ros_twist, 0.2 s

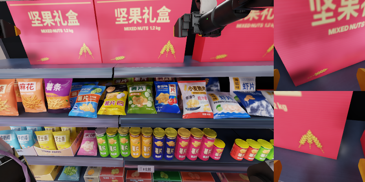R 375 -188 133, 94 24 -24, 25 -97 -1, 93. L 384 539 157, 95 -30 -13, -31 -95 -8, 93. Camera -132 -7 111, 91 5 -40, 4 -100 -2

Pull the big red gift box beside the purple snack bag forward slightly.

right_twist: {linear: {x: 0.000, y: 0.000, z: 0.000}, angular: {x: 0.00, y: 0.00, z: 0.00}}
right_gripper: {position: 0.093}
left_twist: {linear: {x: 0.006, y: 0.001, z: -0.005}, angular: {x: -0.02, y: 0.02, z: 0.00}}
left_gripper: {position: 0.093}
